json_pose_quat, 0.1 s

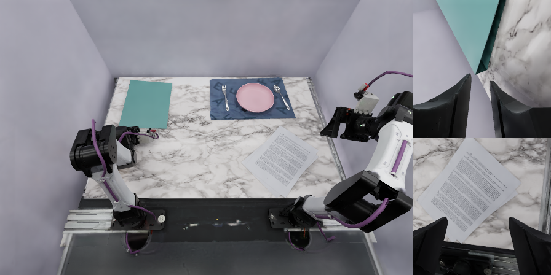R 258 -424 231, 60 17 -78, -2 -97 -23, 82. L 400 433 32, 87 19 -45, -44 -9 -89, 24. Camera -108 44 852, 49 -1 -87, -1 -100 0
{"right": {"position": [0.258, -0.424, 0.231], "rotation": [0.106, -0.942, 0.046, -0.315], "gripper": 0.082}, "left": {"position": [0.400, 0.433, 0.032], "rotation": [0.410, -0.662, 0.534, -0.329], "gripper": 0.024}}

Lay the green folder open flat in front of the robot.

{"right": {"position": [0.257, -0.422, 0.236], "rotation": [0.107, -0.943, 0.033, -0.314]}, "left": {"position": [0.403, 0.436, 0.040], "rotation": [0.423, -0.654, 0.528, -0.340]}}
